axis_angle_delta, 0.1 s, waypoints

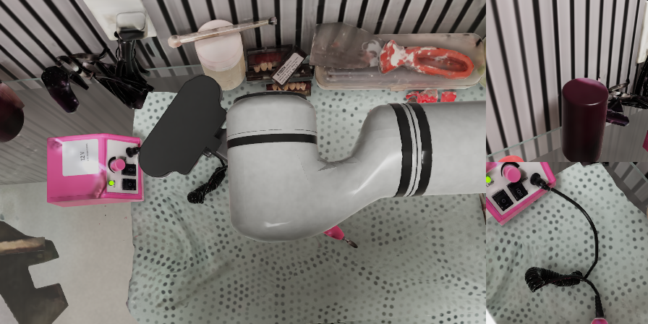R 258 1 67, 11 1 -99, 80 -59 8, 42. L 241 409 97, 75 -34 -57, -40 -92 1, 66. Camera 149 -2 733, 20 5 -98, 1 -100 -5

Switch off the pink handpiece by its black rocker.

right position: -0.1 -0.1 -0.2; rotation: -0.35 0.53 -0.77 0.9; gripper: 4.2
